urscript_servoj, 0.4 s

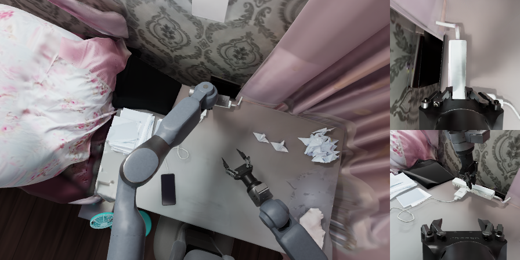R joints -37 43 -21 115 50 -31 9, 483 -2 134, 60 60 -53, 71 -71 -1, 76. L joints -22 -76 79 -37 -26 21 51, 730 145 47, 28 -8 -96, -96 -6 -27, 24. Camera 398 140 1021, 17 5 -99, 27 -96 0
servoj([-0.6424, 0.7561, -0.3735, 2.0104, 0.8762, -0.5412, 0.1634]) # right
rq_move(67) # right
servoj([-0.3901, -1.3184, 1.3772, -0.6402, -0.4528, 0.3673, 0.8861]) # left
rq_move(195) # left

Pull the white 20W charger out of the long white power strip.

servoj([-0.5667, 0.8546, -0.4545, 1.9109, 0.8622, -0.5338, 0.1888]) # right
rq_move(71) # right
servoj([-0.4408, -1.2742, 1.3709, -0.8189, -0.6554, 0.7202, 0.8399]) # left
rq_move(255) # left
